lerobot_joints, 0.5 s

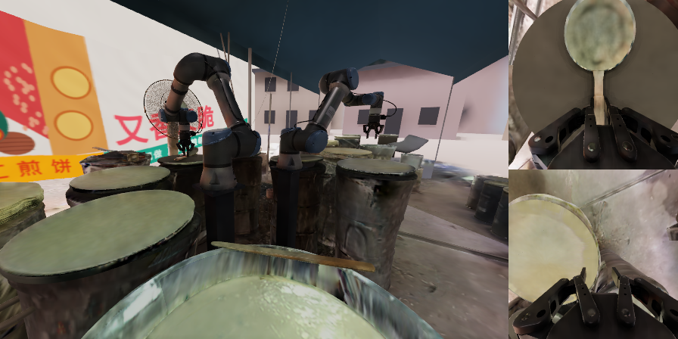R joints -187 -129 -62 -79 90 2, -217 -981 185, 0 0 -100, -99 17 0, 55. L joints -93 -125 -89 -56 90 49, 660 82 61, 0 1 -100, -80 -60 0, 22. Camera -667 684 288, 70 -68 -23, -69 -72 0
{"right_j1.pos": -186.6, "right_j2.pos": -129.1, "right_j3.pos": -61.9, "right_j4.pos": -78.9, "right_j5.pos": 90.3, "right_j6.pos": 2.3, "right_grip.pos": 63, "left_j1.pos": -93.2, "left_j2.pos": -124.8, "left_j3.pos": -88.9, "left_j4.pos": -56.1, "left_j5.pos": 90.2, "left_j6.pos": 48.8, "left_grip.pos": 25}

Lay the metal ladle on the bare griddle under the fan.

{"right_j1.pos": -186.6, "right_j2.pos": -129.1, "right_j3.pos": -61.9, "right_j4.pos": -78.9, "right_j5.pos": 90.3, "right_j6.pos": 2.3, "right_grip.pos": 63, "left_j1.pos": -93.2, "left_j2.pos": -124.8, "left_j3.pos": -89.0, "left_j4.pos": -56.2, "left_j5.pos": 90.2, "left_j6.pos": 48.9, "left_grip.pos": 62}
